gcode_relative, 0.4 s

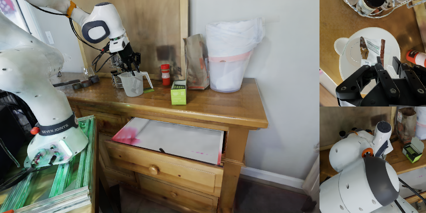R 360 274 125, 29 23 -93, 90 28 35, 30. Camera 220 -598 344, 26 85 -46, 94 -33 -9

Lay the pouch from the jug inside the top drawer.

G91 G1 X0.4 Y0.7 Z-10.5 A0.3 B0.2 C0.1 S29.5
